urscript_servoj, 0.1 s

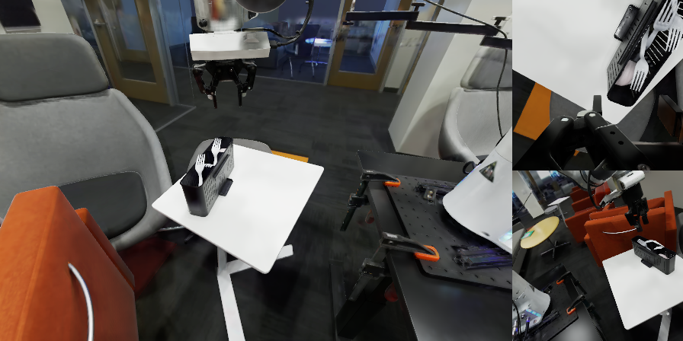R joints 2 16 -10 -119 -14 138 69, 588 -121 269, 3 -20 -98, 93 36 -5, 58. Camera 423 393 469, 13 -78 -61, -98 -19 3
servoj([0.0266, 0.2853, -0.1783, -2.0747, -0.2431, 2.4045, 1.2052])
rq_move(88)

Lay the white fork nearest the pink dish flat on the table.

servoj([0.0810, 0.4236, -0.2264, -1.9724, -0.3141, 2.4376, 1.4263])
rq_move(89)
